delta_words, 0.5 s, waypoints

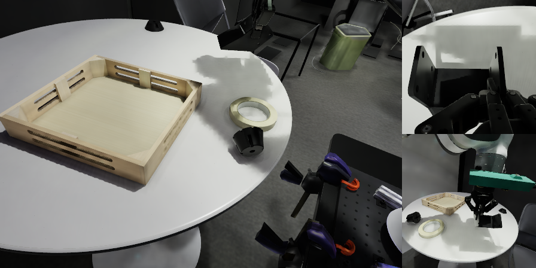R 171 243 676, -1 100 0, 6 0 -100, 6. Camera 366, 6 68 73, 100 -9 0

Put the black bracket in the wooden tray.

R right 3 up 6 near 3 tipright 1 close 6
